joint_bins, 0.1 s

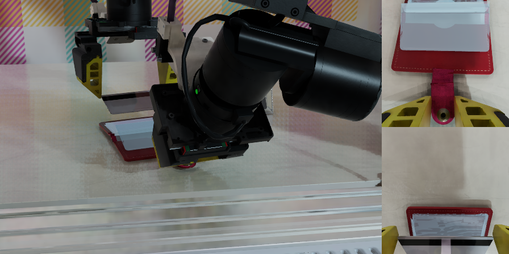R joints 50 135 115 -71 0 36, 291 47 48, -1 0 -100, 26 -97 -1, 84. L joints -90 121 70 -55 -44 -110, 115 -1 15, 69 19 -70, 25 -97 -1, 19. Camera -373 65 197, 94 -14 -30, -14 -99 0

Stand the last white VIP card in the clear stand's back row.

129 121 124 130 132 130 218 128 128 128 128 128 128 0
